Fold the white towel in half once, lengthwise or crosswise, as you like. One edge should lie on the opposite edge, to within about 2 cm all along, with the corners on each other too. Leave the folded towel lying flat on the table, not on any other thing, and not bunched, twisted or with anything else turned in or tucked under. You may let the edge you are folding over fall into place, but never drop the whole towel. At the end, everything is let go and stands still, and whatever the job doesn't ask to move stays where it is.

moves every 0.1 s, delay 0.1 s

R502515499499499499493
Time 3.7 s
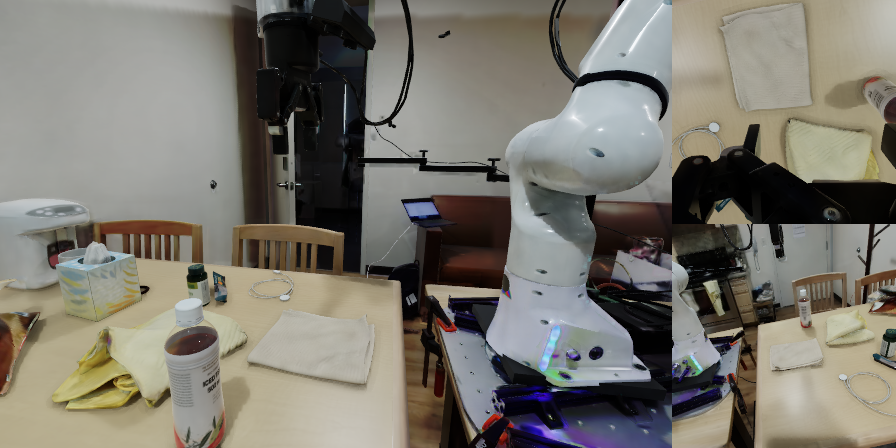C513 R487504365502600507465507407088e604420360

R505530499499499498493
R508555498497498497483
R510574496496497497488
R511586495495496496478
R512590495494495496487
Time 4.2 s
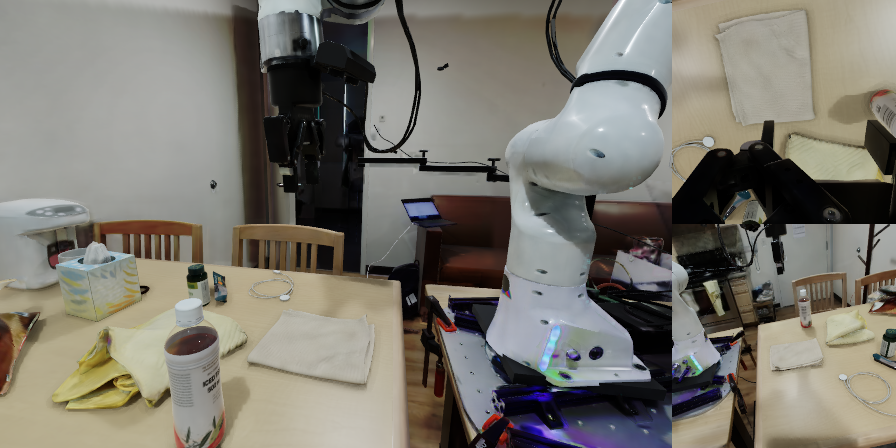C513 R489523365505600506467507406068e599420361

R511590495494495495475
R509590495494496495484
R507589495494496495482
R505590495494496495489
R503584496494496496500
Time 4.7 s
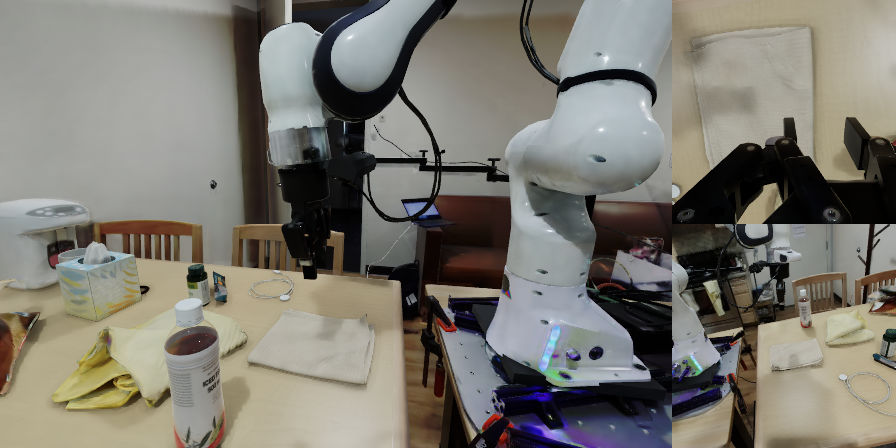C513 R494556364511599502472505404037e581419363

R501578498494497496500
R499565500495497496500
R497554501496498497500
R494539502497498498500
R492527503498498499500
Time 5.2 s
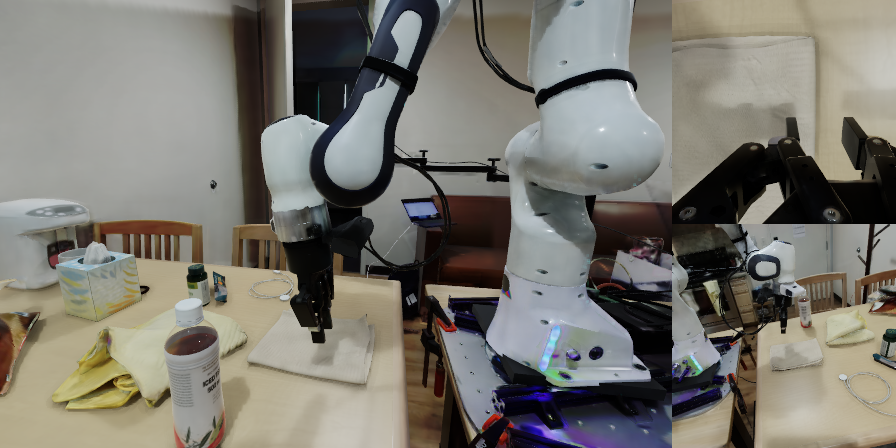C513 R497581363517599497475501403037e560424367

R492515504
R493506505
R493501505
R494499506
R495499506
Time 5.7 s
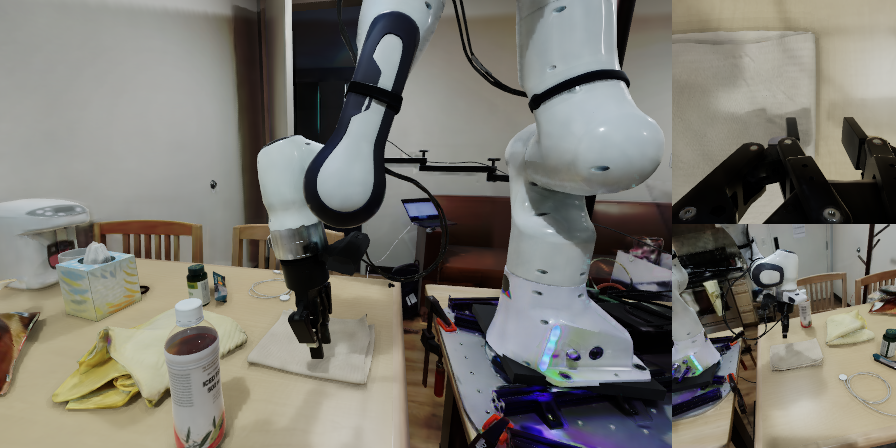C513 R496585362517598496475501403037e553426368

R496499506
R497500505
R498500503
R499500502
hold
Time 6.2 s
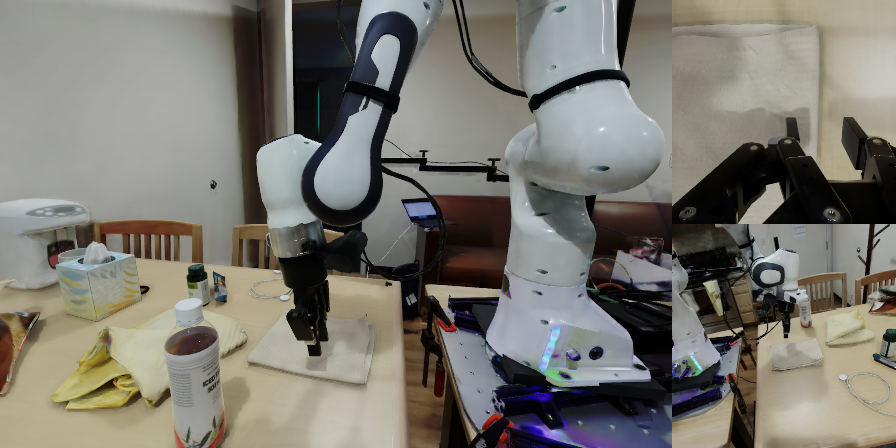C513 R495584363517599496476500403037e553426368

hold
hold
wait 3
R499510500
R499520500
R500527500
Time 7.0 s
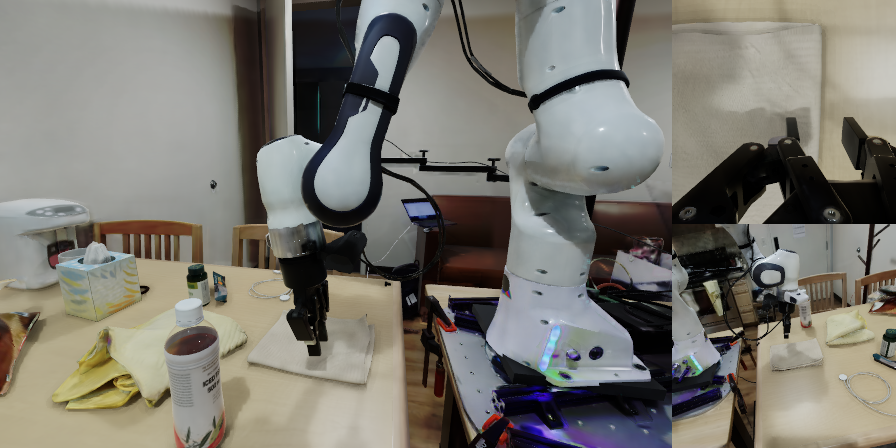C513 R495586364516599496477500403037e551427369

R500531500
R500527500
R499523500
R498516500
R498511500
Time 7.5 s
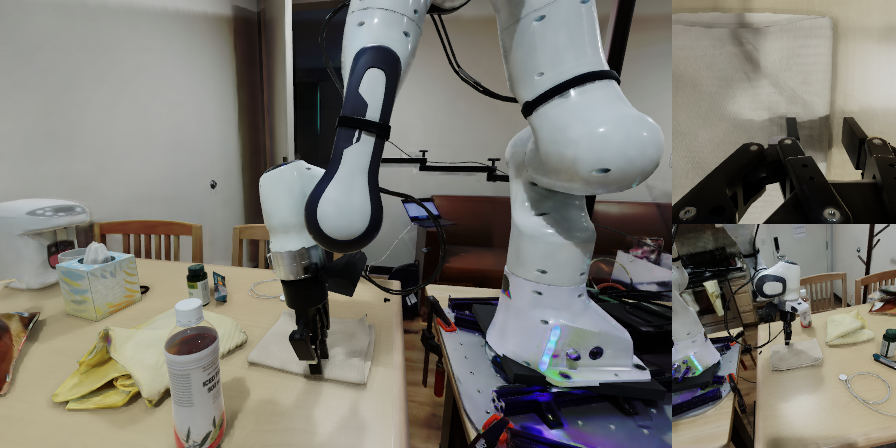C513 R495595364517598496478500402037e544431370

R498506499501502500462
R498505499501502500462
R499504499501502500466
R500505498501502500475
R502505498501502499484
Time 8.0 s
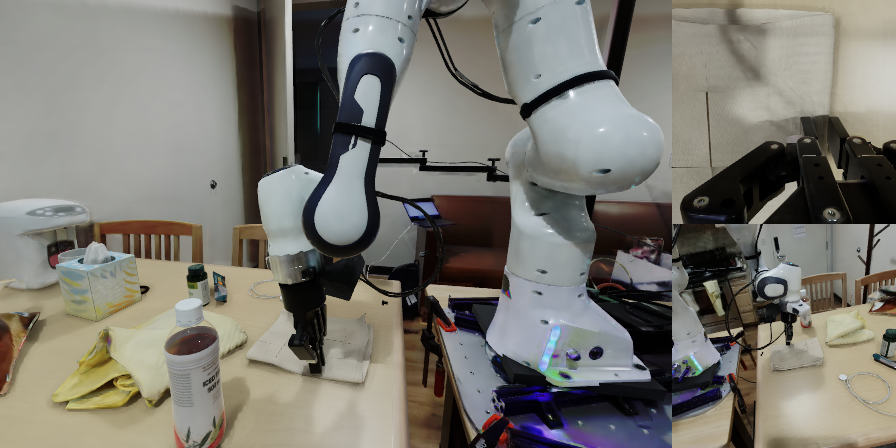C513 R494596364516599496478499402009e542433370

R503505498501502499491
R502504498500502499491
R502502498500502500491
R502501498
R502501498
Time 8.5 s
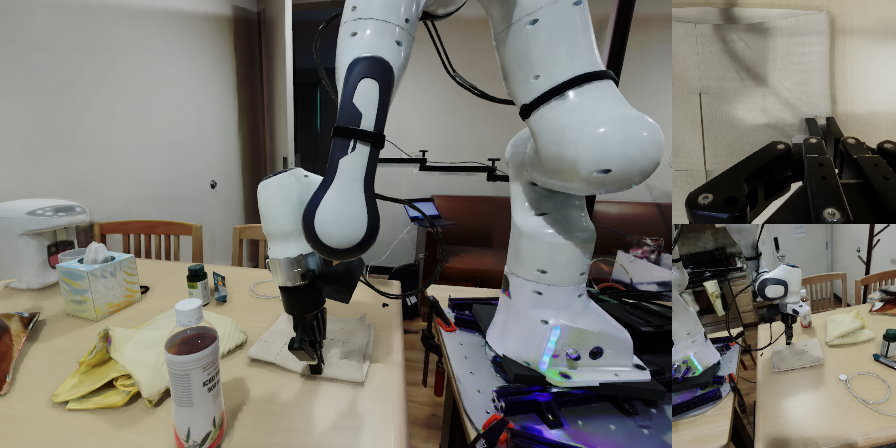C513 R494597364517599496476500403009e541433370

R502501499
R502500499
R502500499
R502500499
R502500499
R502500499
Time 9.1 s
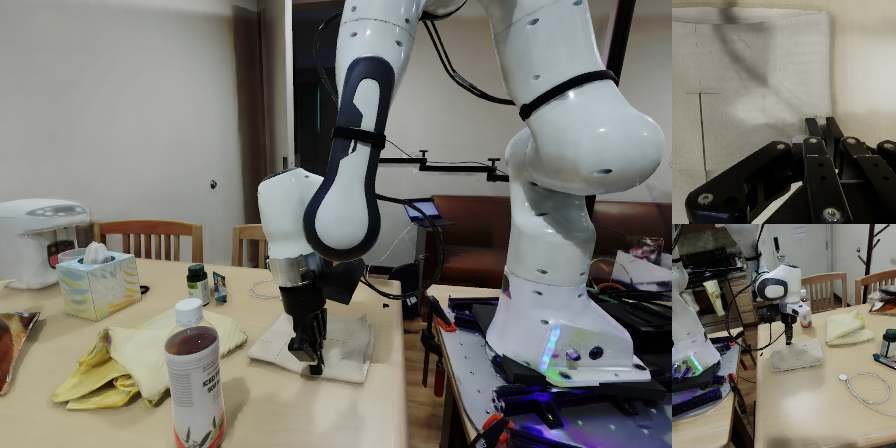C513 R494597364516599496476500403009e541433370

R502500499
R502500499
R502493499
R502486499498500500491
R503476502494500501491
R503467505489499502491
R505457513485498503491
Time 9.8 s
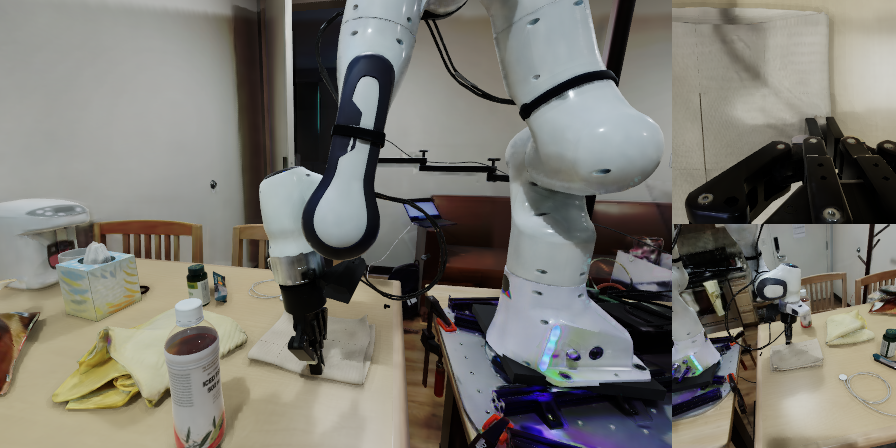C513 R494595363515598492474496403009e544432371

R507450522483498504491
R509447530481498506491
R510447533480497507491
R512452537479496507491
R512457538479496508491
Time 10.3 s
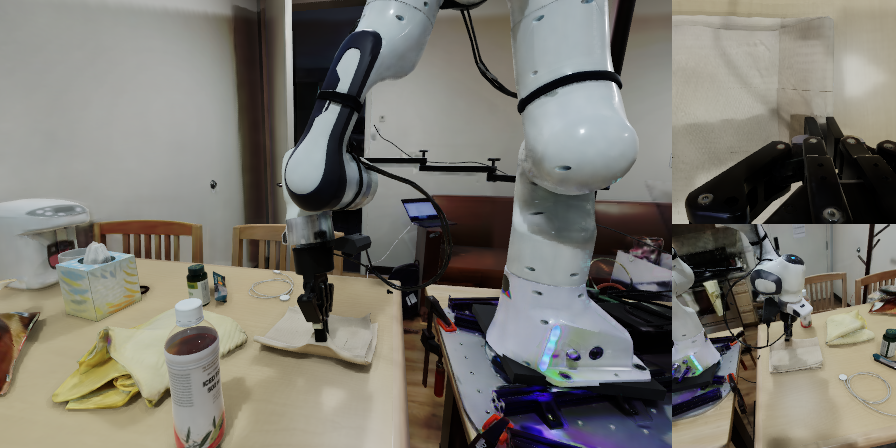C513 R497583374511595470474473407009e554427377

R511466541479497508491
R509473544478497508491
R506483545478498509491
R504492545478498509491
R501503541478498509491
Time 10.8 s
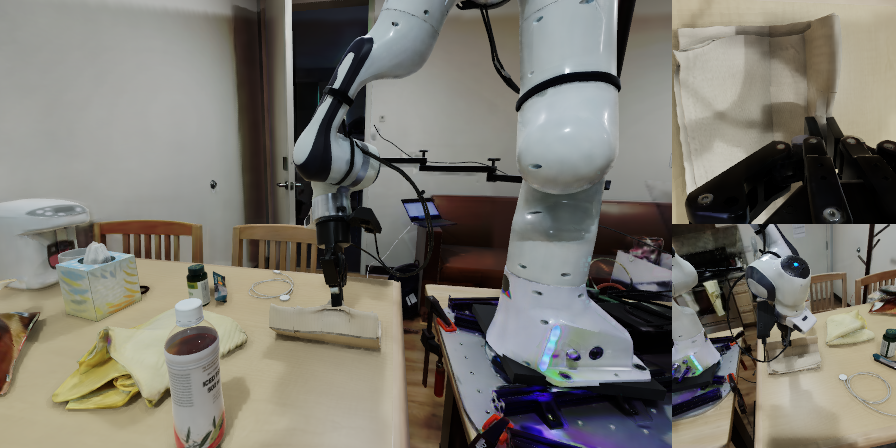C513 R504577390506586449476451416009e559427385

R499510538478498509491
R496515532480498509491
R494518529481498509491
R492516523484498508491
R491516520487499507491
